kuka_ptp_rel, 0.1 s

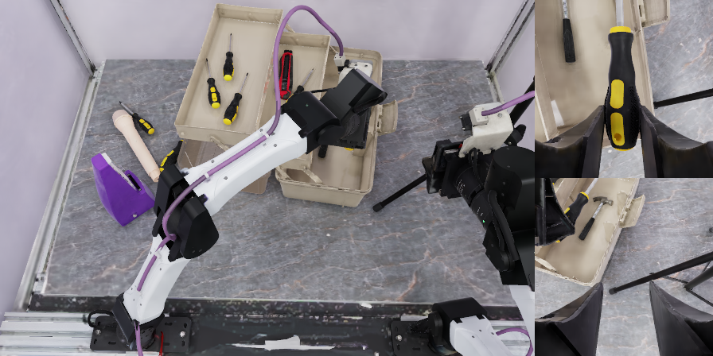R joints 10 40 57 -37 1 0, 248 -255 306, 92 17 -34, 18 -98 0, 46. L joints -53 126 129 -50 -17 -32, 362 -124 213, 62 -35 -70, -31 -93 19, 29. Camera -169 17 962, 50 3 -87, 2 -100 -3

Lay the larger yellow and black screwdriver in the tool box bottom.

R: GRIP(45.7)
L: PTP_REL {A1 -0.13, A2 0.39, A3 0.09, A4 0.15, A5 -0.39, A6 0.03}
L: GRIP(0.0)
